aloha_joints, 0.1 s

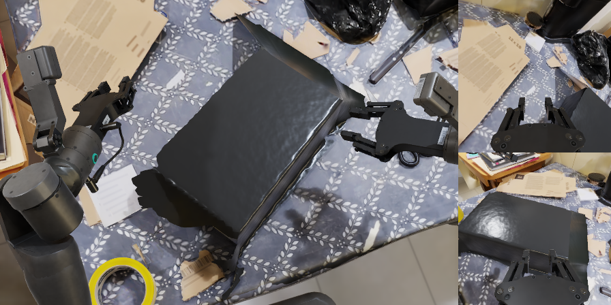R joints -11 37 19 -117 15 35 62, 403 -230 187, 58 68 -44, 77 -63 4, 31. L joints -21 4 6 -105 -49 68 23, 569 97 191, 75 -40 -53, -22 -90 37, 32. Camera 165 40 959, 31 -10 -95, -30 -95 0
[-0.375, 0.070, 0.096, -1.829, -0.859, 1.180, 0.395, 0.44, -0.188, 0.639, 0.337, -2.050, 0.264, 0.611, 1.075, 0.43]

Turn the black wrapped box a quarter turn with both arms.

[-0.424, 0.042, 0.120, -1.739, -1.026, 1.191, 0.508, 0.23, -0.143, 0.739, 0.215, -2.008, 0.298, 0.553, 1.119, 0.23]
